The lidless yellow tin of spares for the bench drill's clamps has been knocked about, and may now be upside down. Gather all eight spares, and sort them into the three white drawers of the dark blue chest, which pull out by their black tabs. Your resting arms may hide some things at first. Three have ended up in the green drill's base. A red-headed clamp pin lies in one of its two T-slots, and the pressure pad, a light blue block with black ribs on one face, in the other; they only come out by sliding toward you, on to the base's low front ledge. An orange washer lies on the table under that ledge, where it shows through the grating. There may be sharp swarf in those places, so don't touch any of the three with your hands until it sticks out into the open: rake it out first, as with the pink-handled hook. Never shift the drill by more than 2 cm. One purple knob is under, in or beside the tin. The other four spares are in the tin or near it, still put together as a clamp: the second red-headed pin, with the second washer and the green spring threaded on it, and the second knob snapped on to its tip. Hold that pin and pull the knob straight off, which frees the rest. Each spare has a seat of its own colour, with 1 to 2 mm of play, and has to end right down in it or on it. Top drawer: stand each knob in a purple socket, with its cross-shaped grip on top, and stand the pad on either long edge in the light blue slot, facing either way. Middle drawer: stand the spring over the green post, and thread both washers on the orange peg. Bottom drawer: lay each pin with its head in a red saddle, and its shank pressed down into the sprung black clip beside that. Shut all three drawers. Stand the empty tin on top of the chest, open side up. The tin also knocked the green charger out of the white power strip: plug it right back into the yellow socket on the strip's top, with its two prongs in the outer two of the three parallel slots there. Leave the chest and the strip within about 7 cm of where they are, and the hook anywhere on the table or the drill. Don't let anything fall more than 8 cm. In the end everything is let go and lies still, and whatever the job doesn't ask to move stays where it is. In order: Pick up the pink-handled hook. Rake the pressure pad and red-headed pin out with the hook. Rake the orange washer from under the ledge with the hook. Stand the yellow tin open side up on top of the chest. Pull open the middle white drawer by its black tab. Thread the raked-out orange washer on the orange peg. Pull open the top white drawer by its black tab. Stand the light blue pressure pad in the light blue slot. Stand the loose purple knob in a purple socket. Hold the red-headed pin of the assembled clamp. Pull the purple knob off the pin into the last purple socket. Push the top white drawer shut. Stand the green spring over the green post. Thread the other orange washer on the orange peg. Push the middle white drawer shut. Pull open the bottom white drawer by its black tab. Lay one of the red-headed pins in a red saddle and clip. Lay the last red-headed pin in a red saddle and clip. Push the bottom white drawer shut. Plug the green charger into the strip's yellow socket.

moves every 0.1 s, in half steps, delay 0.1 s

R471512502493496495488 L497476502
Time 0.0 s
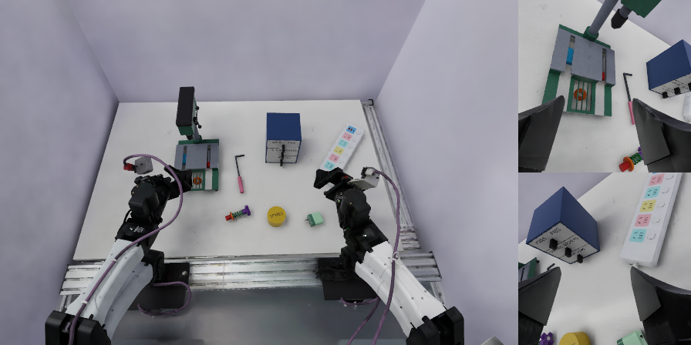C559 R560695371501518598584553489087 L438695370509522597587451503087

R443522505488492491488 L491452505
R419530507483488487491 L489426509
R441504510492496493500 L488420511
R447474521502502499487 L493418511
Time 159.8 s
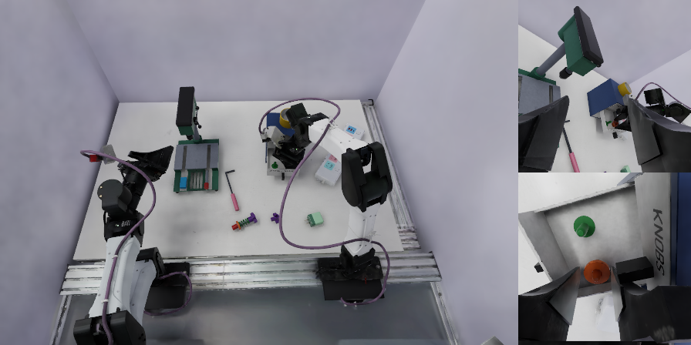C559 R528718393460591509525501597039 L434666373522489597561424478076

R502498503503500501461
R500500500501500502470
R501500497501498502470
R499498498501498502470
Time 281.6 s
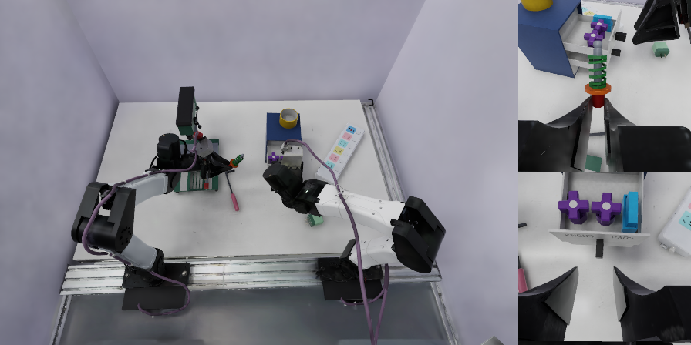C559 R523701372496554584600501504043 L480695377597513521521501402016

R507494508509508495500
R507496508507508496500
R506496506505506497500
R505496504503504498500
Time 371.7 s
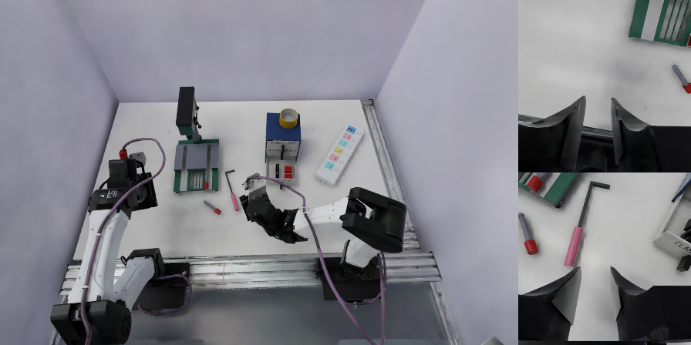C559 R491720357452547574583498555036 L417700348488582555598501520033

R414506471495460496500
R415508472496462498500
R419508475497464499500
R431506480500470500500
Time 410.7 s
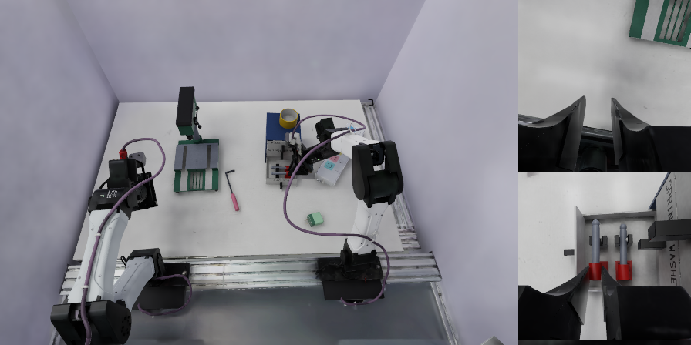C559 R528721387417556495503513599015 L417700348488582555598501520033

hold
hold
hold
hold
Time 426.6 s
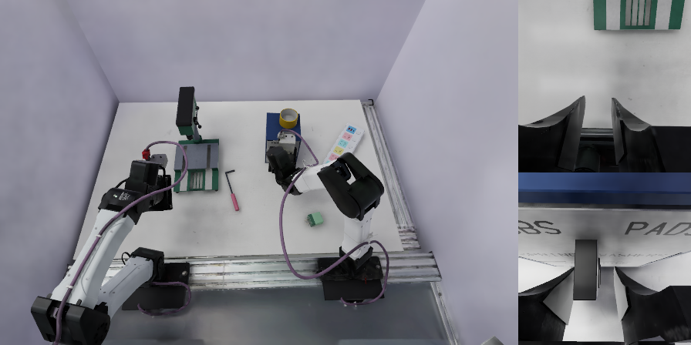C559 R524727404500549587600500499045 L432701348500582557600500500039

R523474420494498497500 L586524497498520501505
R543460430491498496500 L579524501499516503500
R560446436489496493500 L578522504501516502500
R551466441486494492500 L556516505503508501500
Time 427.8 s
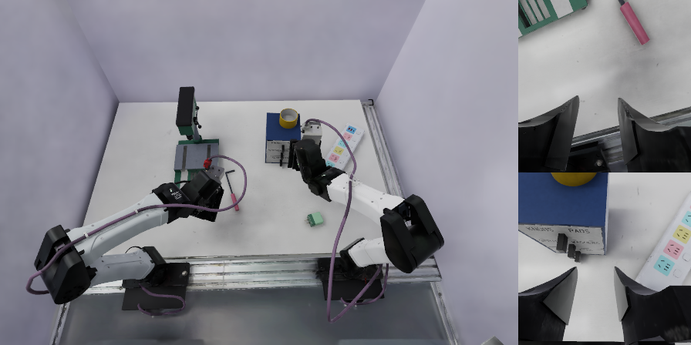C559 R539698393495547588600502505045 L466711344517586548593503463050

R533472444481484490500 L575492515509516495500
R532472443478482490500 L581492514508518493500
R541466438477482488500 L598494511506526494500
R530474444479484491500 L579494510506520494500
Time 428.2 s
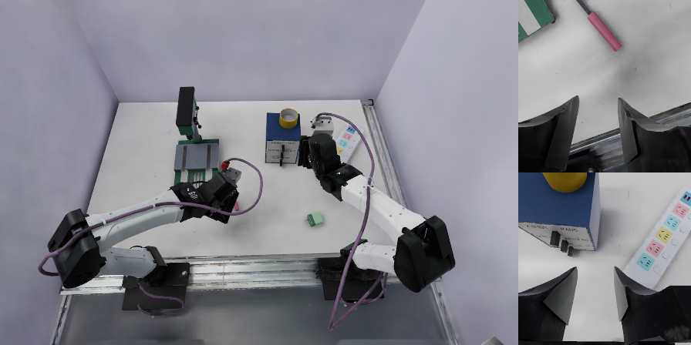C559 R546688390492549587600501508045 L476713345521586546589503454050

R527472443479482491500 L580494507506522494507
R528480440476482491500 L585494504506526494507
R538472437476482491500 L603496503504532495506
R526480441480484493500 L584496503502526496500
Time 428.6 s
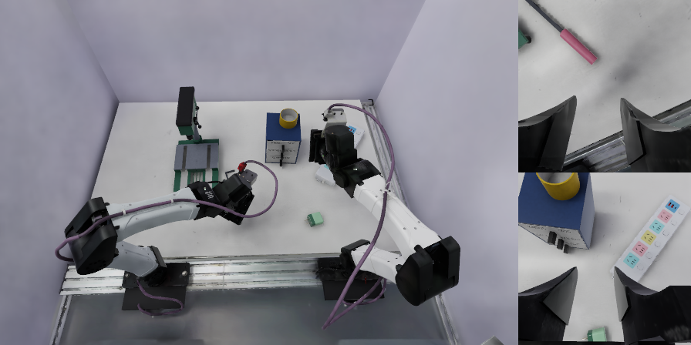C559 R552678388490550586599500511045 L487714345526586544584503445057

R523474439480482493500 L583496501501526495500
R522476437475480493500 L585496500503528494500
R531468437474480494500 L600500498501532495500
R522480441476482495500 L581498497501526495500
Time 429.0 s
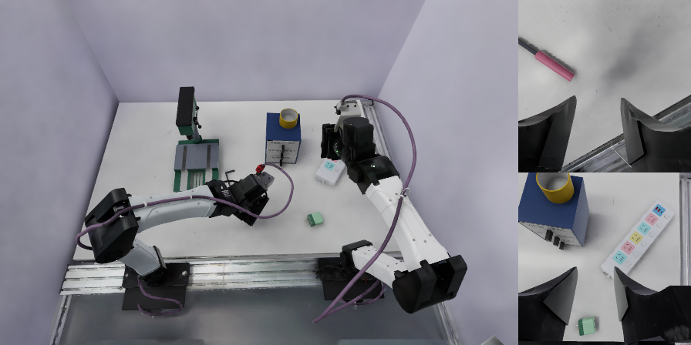C559 R559668385488550586599499514045 L498716345531586540577503436057

R503508445477482497500 L584498498501528495507
R485534449477482497500 L589496498501530495507
R483542454478486498500 L605498495501534495505
R486534460481490499500 L613504493501538495500
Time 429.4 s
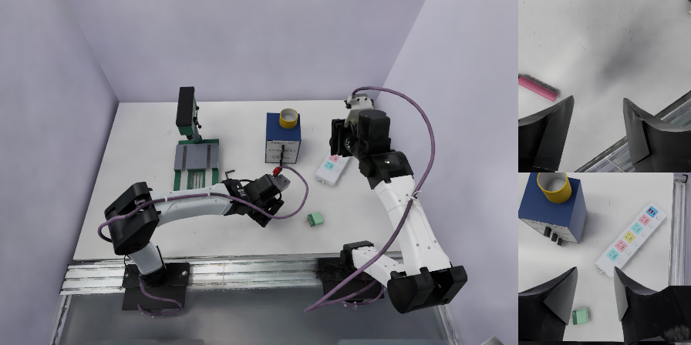C559 R560665383485552584598498518045 L509717345535586536569502427064

R488532463483492498500 L610506490501538497500
R488532463484494500500 L608504491501538497500
R488528467486494499500 L610502490500538496500
R492526474487496501500 L603504487499538498500
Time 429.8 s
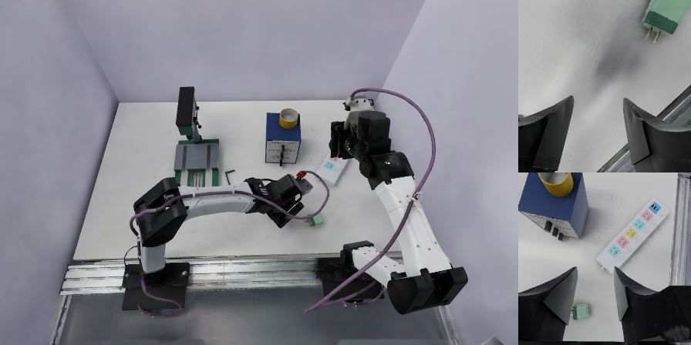C559 R560665381485554583598498519045 L525720345541586530556502417064

R493526483488496500500 L594506483499538498500
R494522490490498499500 L566506483498530501500
R495516496495498499500 L551506480498528504500
R497512499 L543504482498524504500
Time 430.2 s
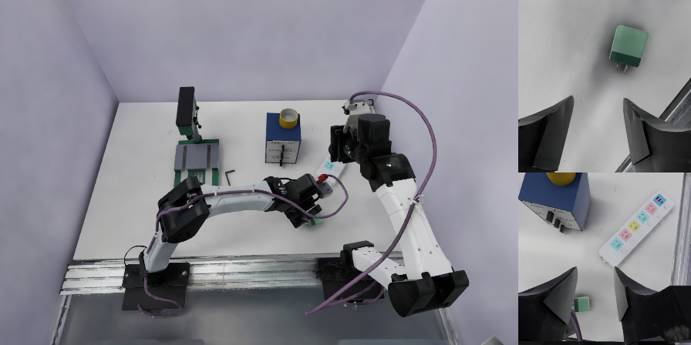C559 R559667378483558580598499522045 L537721345546586524545501411064

R502508503 L547502485499522503500
R503504505 L540504482497520502500
R501498506 L530504480498518504500
R501498506 L524504482498516504500
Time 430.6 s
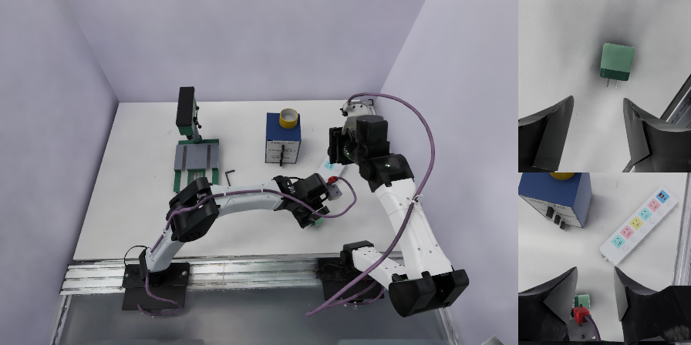C559 R559669378483559579598499522045 L543722345547586521539501408064

R501498506 L523502484497514502500
R502496503 L523502484497514502500
R502494503 L525502483497514502500
R502494503 L522502483497514502500
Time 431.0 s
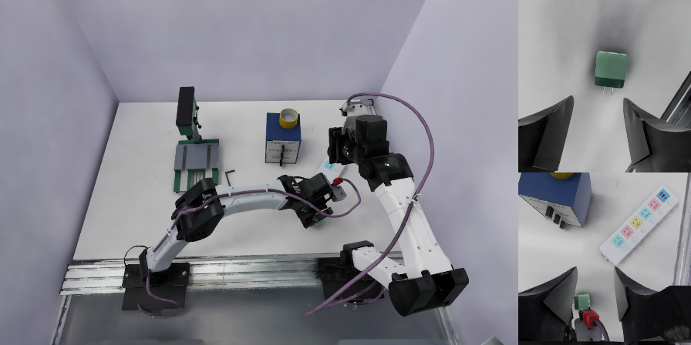C559 R559669378483559579598499522045 L546722345548586519535501406064

R502494503 L515502482498512501500
R501496502 L510500481498510501500
R501496502 L506500483498508501500
L504500484498508501500
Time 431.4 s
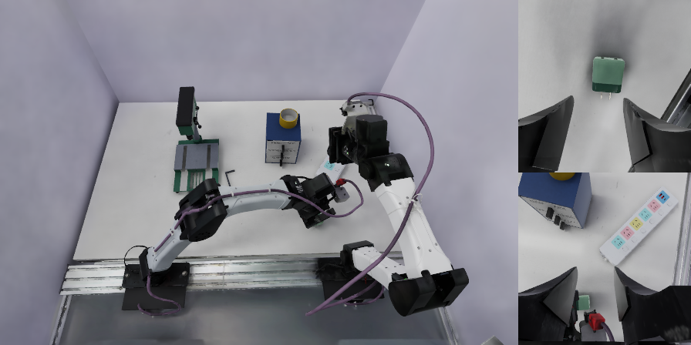C559 R559669378483559579598499522045 L547722345548586518533501406064

L505500485498506501500
L505500485497506502500
L504500486497506502500
L504500491
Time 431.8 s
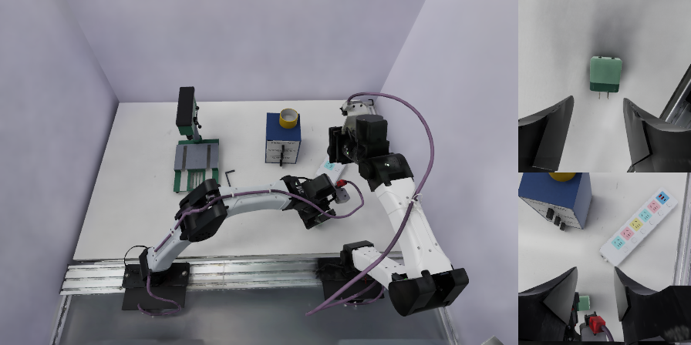C559 R559669378483558579598499522045 L548722344548586516531501405064

L501500495
hold
hold
hold
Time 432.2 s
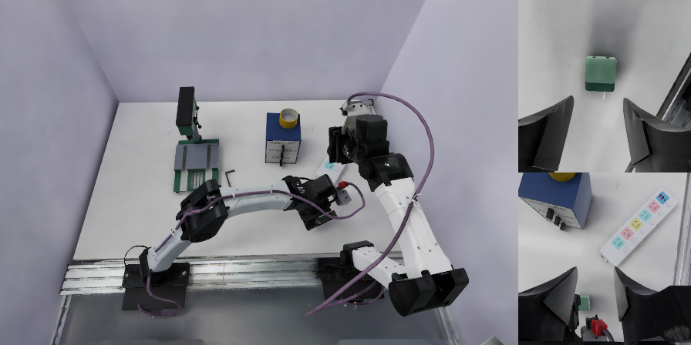C559 R559669378483558579598499522045 L548723343548587515530500405064

hold
L506514503502502499500
L511526503502504499500
L514534504502506499500
L518532503501506497500
L518518503501504495500
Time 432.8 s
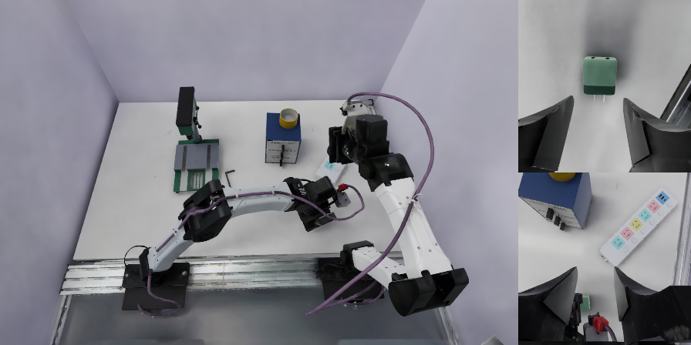C559 R559669378483558579598499522045 L548727343546588513528500404064

L519508505503504494500
L522504506502502492500
L523506508502502492500
L525510507503500494500
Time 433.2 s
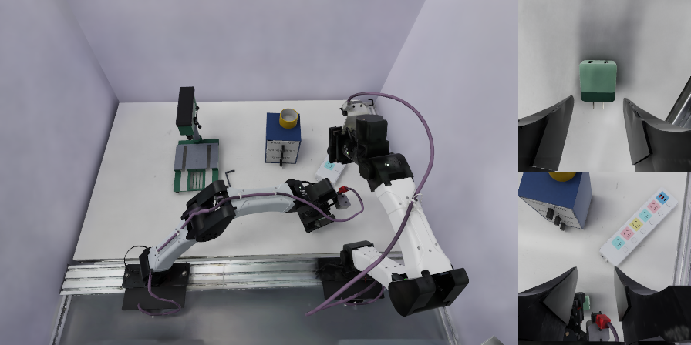C559 R559669378483558579598499522045 L549730343546588513527500404064

L523512508503500494500
L520506507503500494500
L517500506503500494500
L516494507503500494500
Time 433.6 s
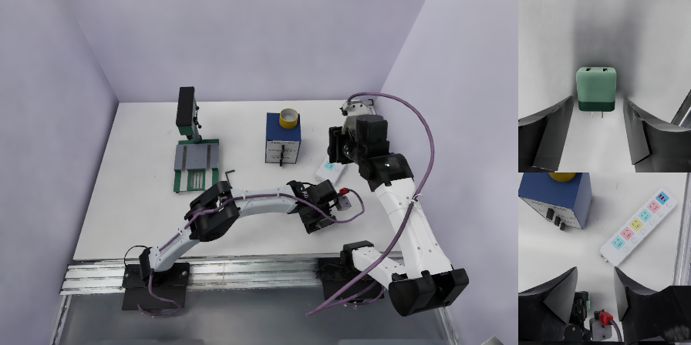C559 R559668378483558579598499522045 L550732343546588512526500404064

L515492505503500494500
L513494506503500494500
L510496506503500494500
L509496504
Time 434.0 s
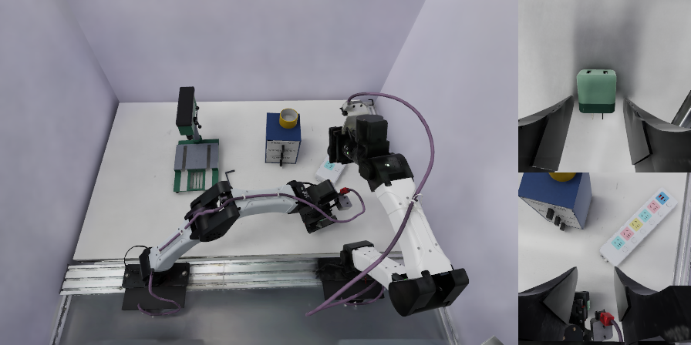C559 R559668378483558579598499522045 L551732343547587513526500404064

L506498503
hold
L497502499
L495504499
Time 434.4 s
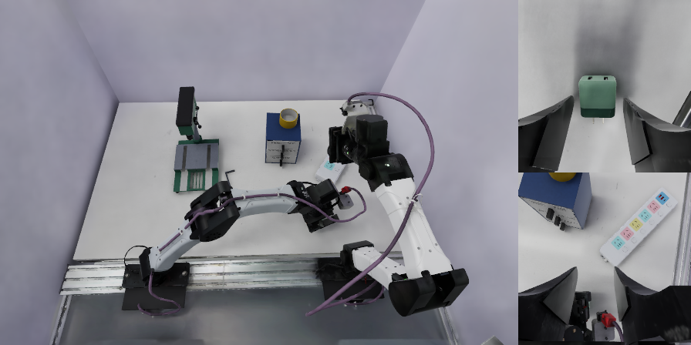C559 R559668378483558579598499522045 L553731344550586514526500403064

L495504499
L493504499
L492504498
L493504499
L495502499
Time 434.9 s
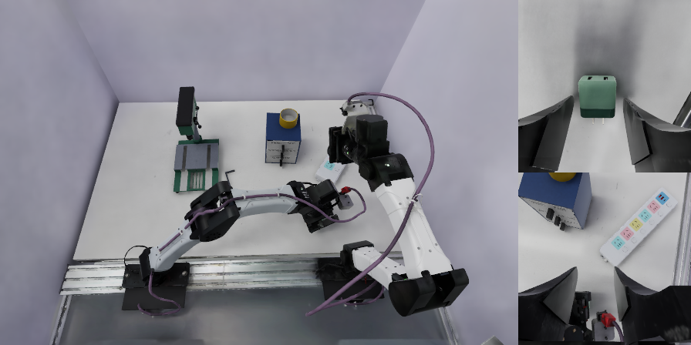C559 R559668378483558579598499522045 L552732344549586514526500403064

L498496501
L500496500
L501494502
L501494502
L501494502500498500460
